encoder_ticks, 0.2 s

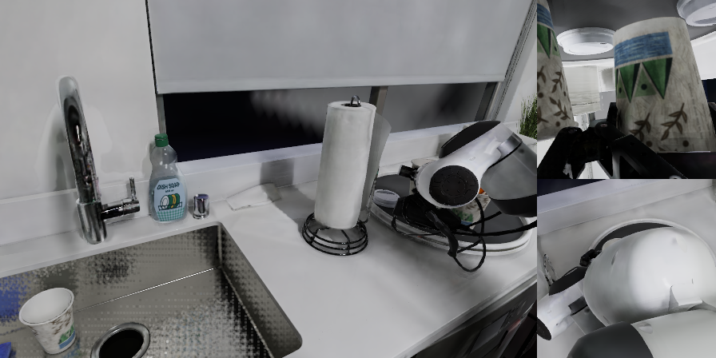R joints -41 24 44 -129 -124 118 149, 653 -120 131, 67 -67 -33, 73 67 12, 78. Camera 134 561 449, 83 -35 -42, -37 -93 5
1577,2319,2551,576,636,3391,3743,78

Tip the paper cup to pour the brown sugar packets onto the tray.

1595,2361,2540,566,581,3336,3808,78
